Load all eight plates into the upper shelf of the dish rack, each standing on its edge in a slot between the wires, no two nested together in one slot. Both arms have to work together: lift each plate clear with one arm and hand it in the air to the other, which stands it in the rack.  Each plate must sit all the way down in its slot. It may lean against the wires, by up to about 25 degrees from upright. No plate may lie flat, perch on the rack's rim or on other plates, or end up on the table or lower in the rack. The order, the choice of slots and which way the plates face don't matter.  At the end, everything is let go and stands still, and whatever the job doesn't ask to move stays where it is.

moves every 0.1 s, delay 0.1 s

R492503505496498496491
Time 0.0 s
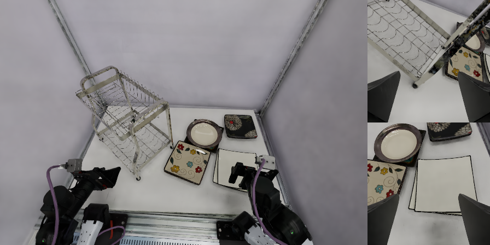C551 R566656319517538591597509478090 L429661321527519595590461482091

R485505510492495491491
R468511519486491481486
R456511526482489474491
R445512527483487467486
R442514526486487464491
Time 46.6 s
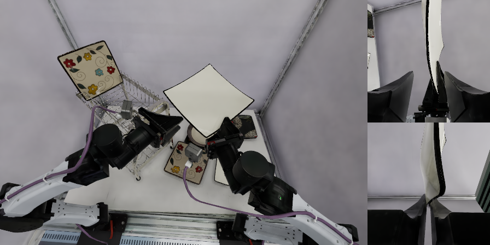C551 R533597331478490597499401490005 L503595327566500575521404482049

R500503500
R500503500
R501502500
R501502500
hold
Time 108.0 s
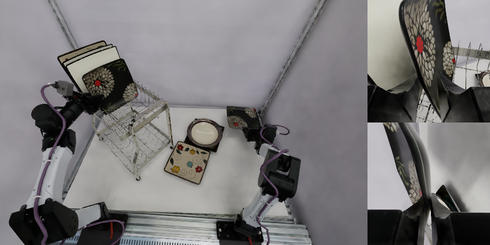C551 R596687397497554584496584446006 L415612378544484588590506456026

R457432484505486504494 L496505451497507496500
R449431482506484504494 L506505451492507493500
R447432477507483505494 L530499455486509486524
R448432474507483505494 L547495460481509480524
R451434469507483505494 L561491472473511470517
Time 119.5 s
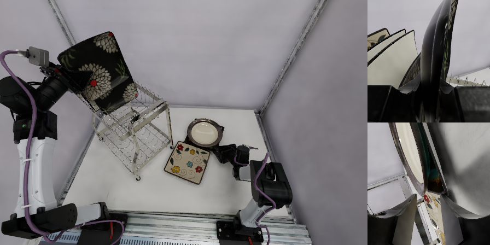C551 R551706371464550579516586452036 L422581376544481588589501455015

R500498501 L500498498
R500498501 L500498498
R500498501 L501498498
hold
hold
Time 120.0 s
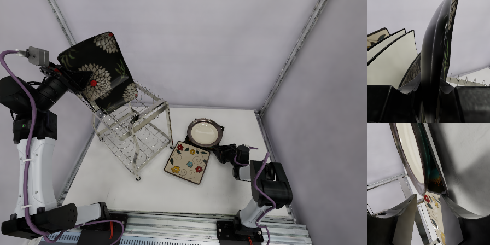C551 R551706371464550579516587453036 L422580376544481588589501455015

hold
R500497506500500499500 L504502504500501502490
R500495512500499498500 L508506510499502503490
R498495515 L511509515498502504490
R497495518 L512513520496502505490
R495498517 L509518526494501505490
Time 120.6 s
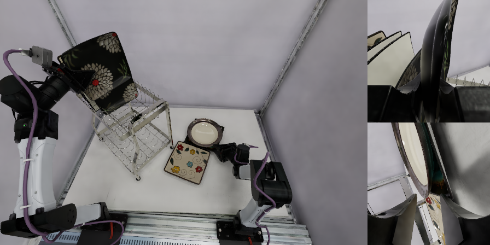C551 R551704374464549579516587454036 L426580376547481586588505453015

R493500515 L507522529493501505490
R492502515 L503527524493500503490
R493504516 L500530517495500502490
R494505517 L499528510496499501490
R495505518 L499527507
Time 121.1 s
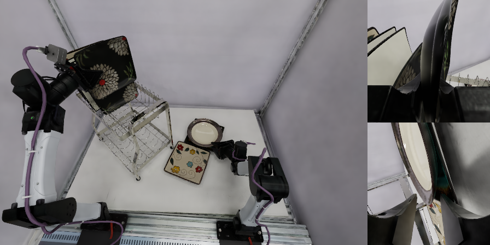C551 R549707378462550578517586452035 L427588383548489587588505452015

R495501520 L500518504
R495500520 L502506499
R496499515 L503498496504502501490
R498499511 L504496495505502501490
R500499507 L504497495504502501490
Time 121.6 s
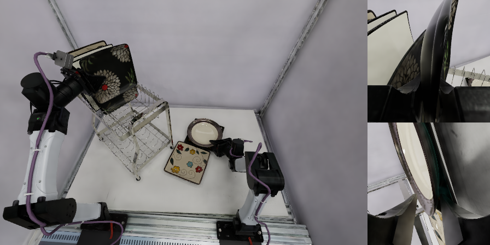C551 R547708382462550578517587453035 L426591384547491588588504453015

R500498507 L504498496504502501490
R500498507 L504499498502502501490
R500499507 L504500499
R500499506 L503500500
R499499504 L503501500
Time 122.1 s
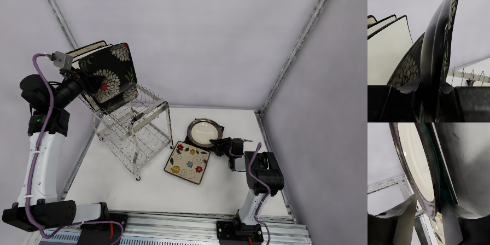C551 R547707384463550579517587453035 L427590383547488587588506453015

L502502500
L501503500
L501503500
L500503501
L500502501
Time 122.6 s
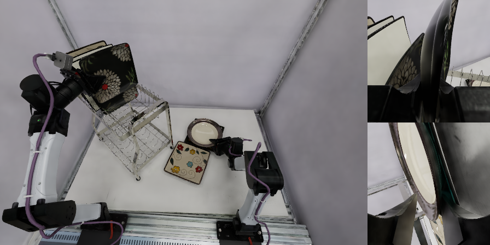C551 R547708384464550578517586453035 L428590383548489587587507452015

hold
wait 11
R500499500501500500464 L499507500
R500499500501500500464 L499512500
R500498501501500500476 L499520500
R501492503504500500495 L499521499
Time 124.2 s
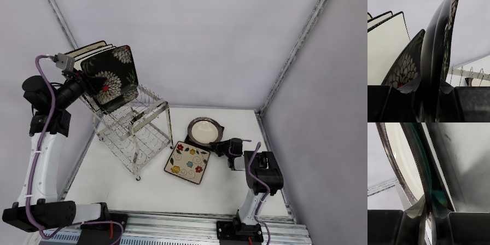C551 R548711383465554576518584449005 L428596384549492587587504452015

R500488504506500501495 L499516497504500500490
R500488504506500501495 L499510495507500501490
R500489504505500501495 L500505493509500501490
R500489504505500501495 L501503492509500502490
R500489504505500501495 L501502493509500502490
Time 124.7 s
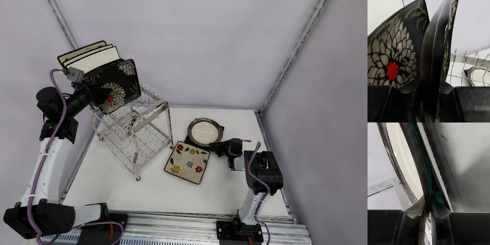C551 R548711383465554576518584449005 L428608384549495587587502451015

R500489504505500501495 L500503495508500501490
R500490504505500501495 L500502496507500501490
R500490504504500501495 L500503497506499501490
R499492503503499500495 L499503498504499501490
R500494502 L499505499503499500490
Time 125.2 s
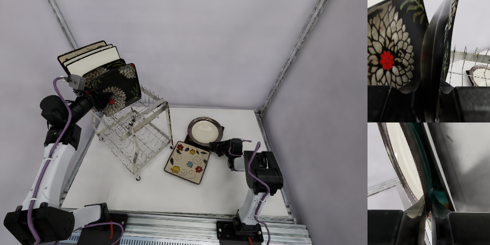C551 R548709383465551578517586452005 L428610382549490587587506451015

R500496501 L499504500
R500496501 L499504500
R499496501 L499503501
R499497501 L499503501
R499497501 L499503501
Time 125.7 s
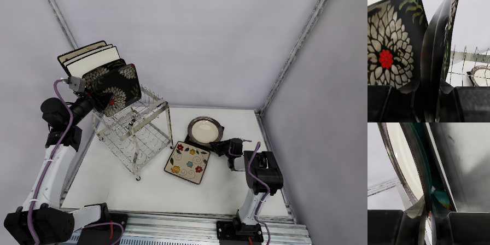C551 R547709383464551578517586452005 L428610382549489586587507451015

R499497501 L499503501
R499497501 L499503501
R499497501 L499503501
R500497501 L498503501
R500497501 L498503501
R500497501 L499503501
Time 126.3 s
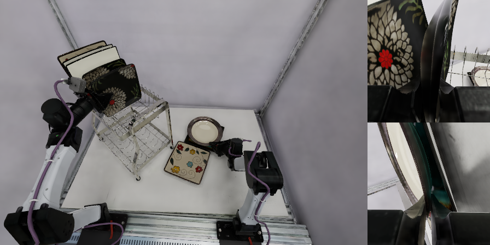C551 R547709383464551578518586452005 L428610382549488586587507452015

R500497502 L499503501
R500498502 L499503501
R500498502 L499503501
L499503501
L499503501
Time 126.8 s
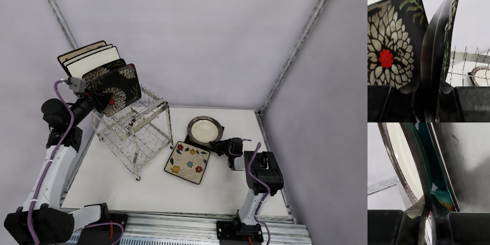C551 R547708384464551578518586452005 L428610382548488587588507452015

L499503501
L499503501
L500502501
L500503500
L500502500
L499502500
L500502500
L501502500
L501502500
R502495497 L500502500499501500514
R503490495 L500502500499500500513
R504481491 L500502500499501500512
R504475487499500500495 L499504503
R506466484497500500495 L496507497
R506462483495500499495 L492507490
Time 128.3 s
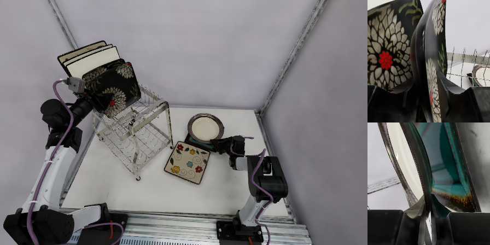C551 R548695382464548580518588455005 L428609381549487586587507452026

R503457483495499501495 L485509477
R500452485496498503495 L480510465
R497446482499496505495 L480511457
R495442479501495508495 L484510454497504499500
R493439474502494509495 L496509452495507497500
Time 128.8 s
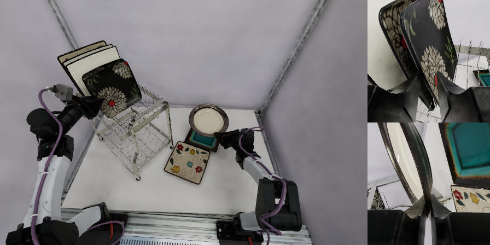C551 R549672377462543582518590461005 L418610370543485589590510458026

R491436472503493511495 L504509452492508495500
R490436467504492511495 L524506458485510492523
R490437464504492511495 L538504463479511488523
R490442459503492510495 L553499477470514480517
R489445457503492510495 L562492487465516474500
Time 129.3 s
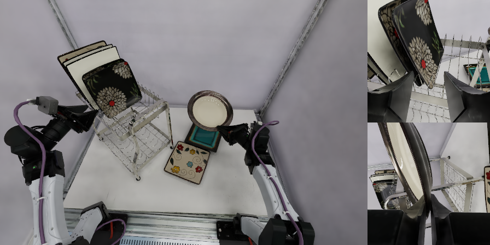C551 R545639362450524583511597478005 L428603352553489584585502447049

R489449453502491509495 L565492500459514470500
R489454451501491509495 L564496511453511469500
R490462453500492508495 L564508518448508471500
R491471457498493507495 L566514516446506475500
R494484469495495506495 L569516503448504481500
